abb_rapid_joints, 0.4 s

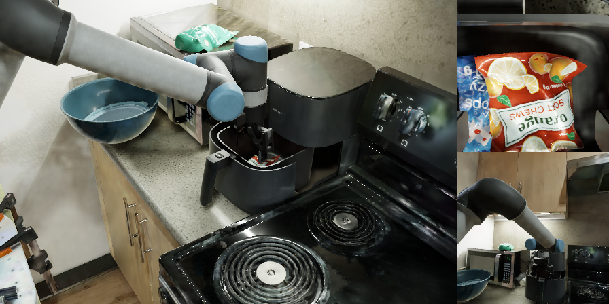R joints -198 -55 82 -119 -89 157, 708 -86 111, 4 1 -100, -8 100 1, 85. Camera 123 -902 787, 44 70 -56, 85 -53 0
MoveAbsJ [-198.2,-55.3,82.1,-118.7,-88.8,157.5], vmax, fine, tool0;
g_MoveTo 84.6;

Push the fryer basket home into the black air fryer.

MoveAbsJ [-201.3,-69.6,89.1,-116.0,-86.8,154.5], vmax, fine, tool0;
g_MoveTo 61.6;
